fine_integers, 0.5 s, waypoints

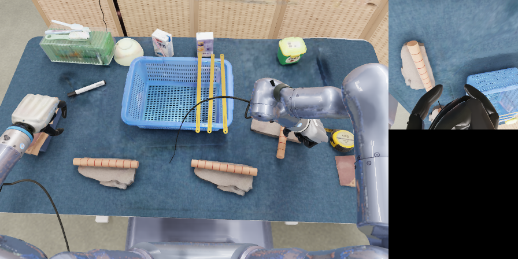R 390 -288 69, 47 33 -82, 19 -94 -27, 32, tips -29 96 112, -50 122 134, -46 76 90, -56 72 72, -63 75 50. L 386 385 160, 12 -43 -89, 98 -10 18, 30, tips 22 95 113, 47 120 135, 39 78 83, 46 78 64, 56 80 46. Camera 18 2 826, 46 1 -89, 0 -100 -2
38951,-28806,6921,-27256,-1660,-7367,3153,-2934,9647,11174,-4972,12197,13431,-4578,7573,8979,-5602,7228,7210,-6335,7463,5046,38616,38497,16019,20473,17745,-2779,3018,2214,9456,11258,4660,12005,13488,3862,7835,8254,4633,7836,6361,5635,8028,4627

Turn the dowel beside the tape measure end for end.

37588,-28002,6357,-27652,4470,-8803,3861,-2919,9665,11142,-4972,12198,13432,-4576,7572,8975,-5601,7228,7209,-6335,7463,5046,38612,38483,16004,20479,17737,-2762,3575,2181,9496,11185,4660,11997,13486,3861,7835,8252,4633,7836,6361,5635,8028,4627
